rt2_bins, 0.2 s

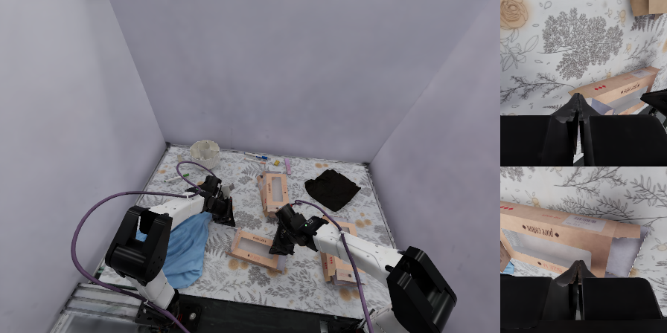R 224 -15 48, 18 33 -92, -19 -91 -37, 0. L 313 145 44, 22 -54 -81, -11 -84 53, 0. Camera -42 64 805, 66 4 -75, 10 -99 3

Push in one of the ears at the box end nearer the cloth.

0 128 128 128 128 128 128 255 126 128 129 127 128 129 255
